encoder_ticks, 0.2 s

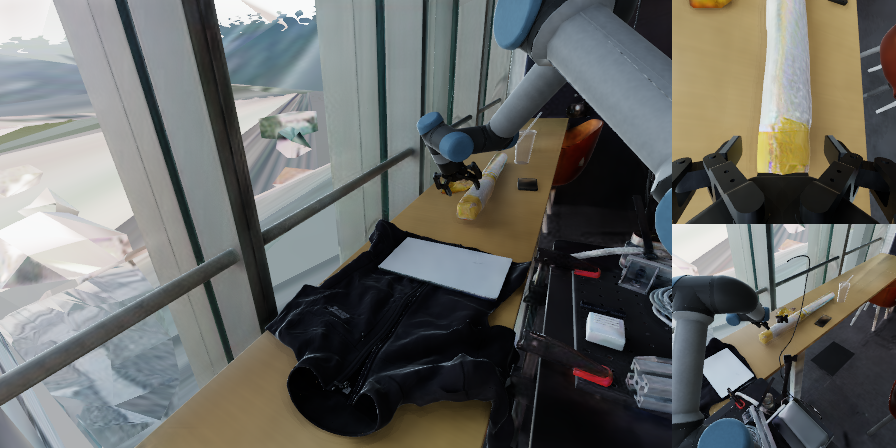R joints -224 -34 78 -142 -121 35, 555 -519 107, -28 -45 -85, -93 -8 35, 85. Camera 265 581 510, 56 -72 -42, -81 -58 -9
-496,1662,2938,436,673,2444,85

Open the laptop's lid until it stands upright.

-496,1659,2940,436,673,2444,85
